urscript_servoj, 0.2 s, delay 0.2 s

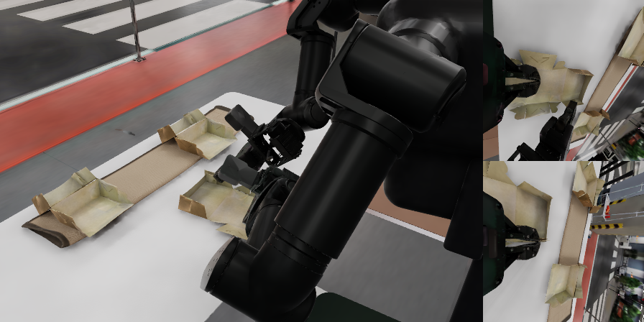R joints 94 -158 -35 -106 -110 -38 -62, 478 -93 37, 75 1 -66, 10 -99 11, 2. L joints -21 43 -74 -119 90 -4 56, 329 -4 19, 52 -34 -78, 5 -90 43, 0. Camera -95 757 737, 43 -73 -54, -86 -51 0
servoj([1.6484, -2.7569, -0.6099, -1.8531, -1.9166, -0.6563, -1.0831]) # right
rq_move(250) # right
servoj([-0.3749, 0.7425, -1.2915, -2.0851, 1.5621, -0.0638, 0.9732]) # left
rq_move(255) # left

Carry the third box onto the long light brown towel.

servoj([1.5642, -2.7260, -0.6704, -1.8848, -2.0987, -0.4924, -0.9894]) # right
rq_move(255) # right
servoj([-0.3734, 0.7358, -1.2931, -2.0737, 1.5604, -0.0645, 0.9709]) # left
